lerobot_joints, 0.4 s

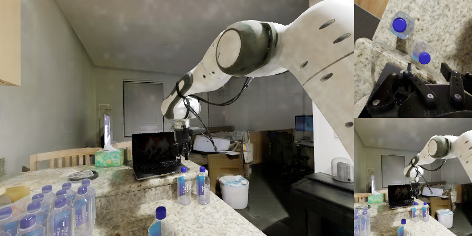R joints -6 25 -16 -92 8 117 -32, 632 -232 217, -1 -1 -100, -14 99 -1, 65. Camera 111 324 434, 71 -70 1, -70 -71 -2
{"j1.pos": -6.3, "j2.pos": 24.9, "j3.pos": -16.4, "j4.pos": -92.3, "j5.pos": 7.9, "j6.pos": 116.7, "j7.pos": -31.7, "grip.pos": 73}

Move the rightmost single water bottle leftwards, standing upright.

{"j1.pos": -6.2, "j2.pos": 26.1, "j3.pos": -16.2, "j4.pos": -95.6, "j5.pos": 8.6, "j6.pos": 121.2, "j7.pos": -32.0, "grip.pos": 72}
